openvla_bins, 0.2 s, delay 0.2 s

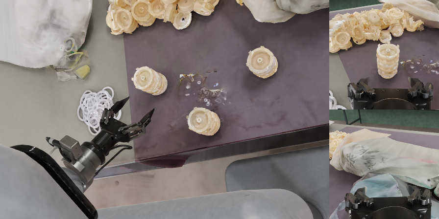R 479 -150 488, -6 -55 83, 78 -55 -31, 88. L -64 -14 964, 59 -66 47, 79 33 -52, 88. Camera 848, -48 -17 -86

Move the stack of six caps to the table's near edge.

128 128 128 128 128 128 255 132 124 131 128 128 128 255
